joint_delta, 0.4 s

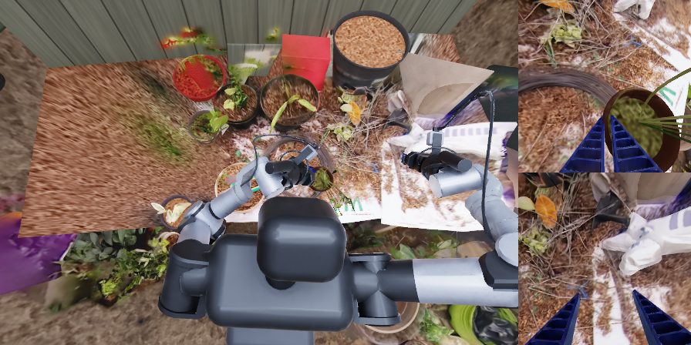R joints -14 -121 34 -109 -99 19 -68, 420 -492 203, 64 -5 -76, -7 -100 0, 64. L joints -41 12 -36 -108 33 72 76, 380 -150 129, 36 -69 -63, -78 -59 20, 10. Camera 14 42 1157, 32 1 -95, 3 -100 0

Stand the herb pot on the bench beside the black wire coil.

R509510494524504509515501 L440426393627456410441490
